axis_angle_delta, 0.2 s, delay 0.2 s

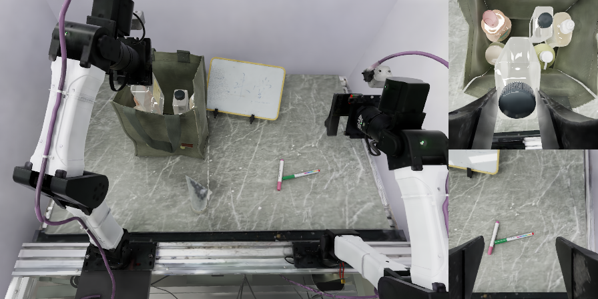R 280 -301 319, 82 2 -57, 2 -100 0, 88. L 369 222 358, 64 -5 -77, -5 -100 3, 45. Camera -126 34 852, 51 -4 -86, -1 -100 4

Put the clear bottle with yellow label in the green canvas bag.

right position: 0.0 0.0 0.0; rotation: 0.50 -0.45 0.74 0.1; gripper: 8.8
left position: 1.8 -0.6 -5.5; rotation: 0.13 0.99 -0.01 5.9; gripper: 0.0
